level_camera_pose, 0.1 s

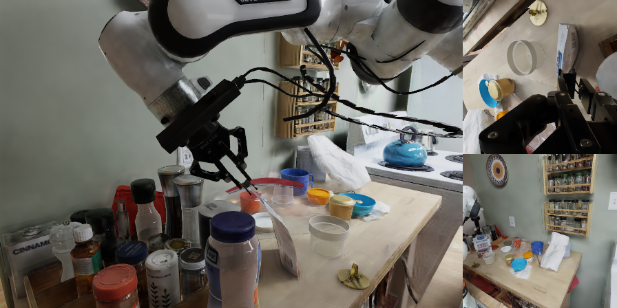R 19 163 506, 60 78 14, -76 62 -18, 19. Camera 368, 0 21 98, 100 1 0
R505541377560578514424562482019

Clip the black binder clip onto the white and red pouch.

R505541377560578514424562482000
